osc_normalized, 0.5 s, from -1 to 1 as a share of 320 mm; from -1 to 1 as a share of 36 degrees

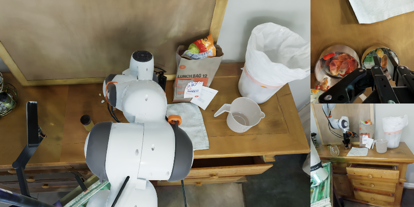R 314 376 817, -15 -3 -99, -71 -69 13, 18. Camera 55 -67 1871, 28 35 -89, 79 -62 0

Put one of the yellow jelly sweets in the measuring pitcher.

[0.000, -0.003, -0.031, 0.000, 0.000, 0.000, 0.58]
